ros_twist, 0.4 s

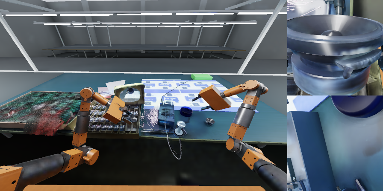R 584 -402 179, 46 40 -79, -40 -71 -58, 84. L 472 93 150, 0 -71 -71, -100 0 0, 59. Base. Camera 54 0 612, 83 0 -56, 0 -100 0

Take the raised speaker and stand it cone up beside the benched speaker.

right_twist: {linear: {x: -0.038, y: 0.618, z: -0.020}, angular: {x: 0.26, y: 0.07, z: 0.89}}
right_gripper: {position: 0.084}
left_twist: {linear: {x: 0.000, y: -0.001, z: 0.000}, angular: {x: 0.00, y: 0.00, z: 0.00}}
left_gripper: {position: 0.018}
cmd_vel: {linear: {x: 0.000, y: 0.001}, angular: {z: 0.015}}
